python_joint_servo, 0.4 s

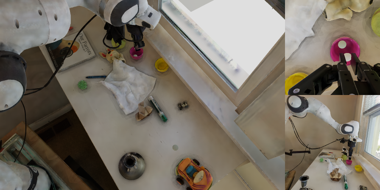R joints 10 24 -10 -94 4 118 31, 668 18 63, 0 0 -100, 52 86 0, 15. Camera 234 -392 812, 33 30 -90, 65 -76 -1
arm.servo_j([0.176, 0.414, -0.174, -1.648, 0.078, 2.067, 0.534])
arm.gripper.move(0.015)

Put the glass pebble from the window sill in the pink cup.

arm.servo_j([0.174, 0.424, -0.175, -1.663, 0.082, 2.090, 0.529])
arm.gripper.move(0.003)
